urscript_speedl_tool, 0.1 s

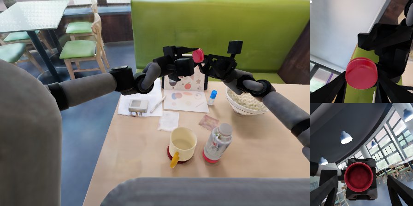R 159 253 452, -82 -57 -3, -32 42 85, 67. L 128 245 443, 91 -7 40, 23 90 -36, 41. Base. Camera 565, 0 72 70, 100 0 0

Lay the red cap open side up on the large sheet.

speedl(in_tool([-0.006, 0.005, 0.041, 0.00, 0.00, 0.00]), a=5) # right
rq_move(71) # right
speedl(in_tool([0.000, 0.000, 0.000, 0.00, 0.00, 0.00]), a=5) # left
rq_move(255) # left
set_base([0.000, 0.000, 0.00])
